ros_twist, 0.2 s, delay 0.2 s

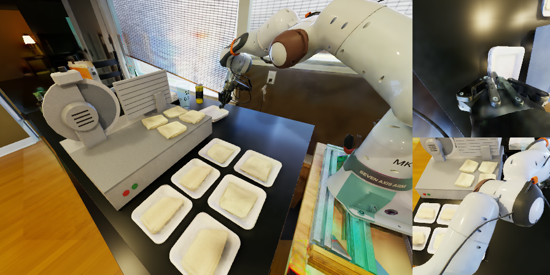R 677 -295 42, 9 46 -88, 18 86 47, 12. Camera 198 494 473, 50 -63 -59, -80 -60 -4

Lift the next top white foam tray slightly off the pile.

twist: {linear: {x: -0.005, y: 0.002, z: 0.038}, angular: {x: 0.00, y: 0.00, z: 0.00}}
gripper: {position: 0.007}
